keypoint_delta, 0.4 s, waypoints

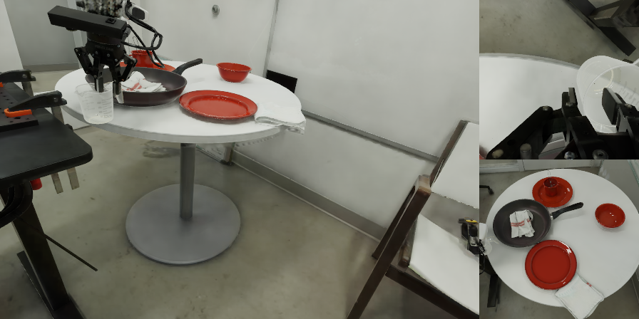R -300 222 643, -8 100 0, -100 -8 2, 33. Camera 307, 6 51 86, 99 -13 0

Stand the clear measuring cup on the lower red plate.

R505505501498499499507501498
